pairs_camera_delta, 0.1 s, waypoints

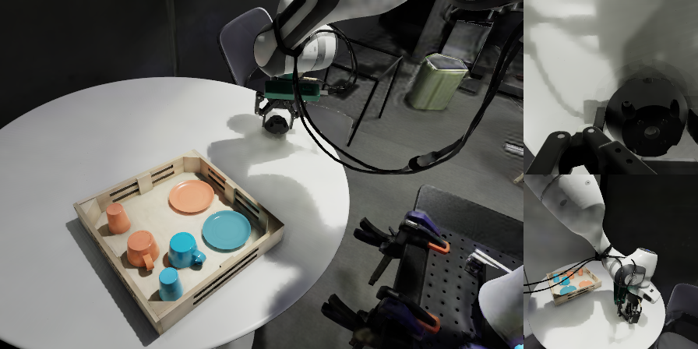R 44 -143 931, -11 72 69, -99 -6 -9, 73. Camera 542, 10 -73 -68

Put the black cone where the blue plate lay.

position x=-7 y=-8 z=+9 rotation rx=-0.7 ry=-0.4 rz=-1.4 grip=-39
